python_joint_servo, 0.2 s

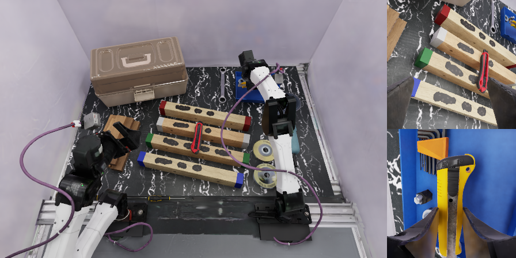R joints 11 149 138 -58 36 101, 592 -264 61, 40 -53 -75, -89 -2 -46, 29. L joints -14 23 43 -41 -5 -36, 198 250 253, 92 -14 -36, 7 -85 52, 91. Camera -179 11 947, 51 2 -86, 1 -100 -2
right.servo_j([0.196, 2.601, 2.404, -1.015, 0.637, 1.765])
right.gripper.move(0.029)
left.servo_j([-0.244, 0.399, 0.749, -0.722, -0.081, -0.622])
left.gripper.move(0.091)

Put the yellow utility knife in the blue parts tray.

right.servo_j([0.184, 2.629, 2.448, -1.031, 0.630, 1.786])
right.gripper.move(0.000)
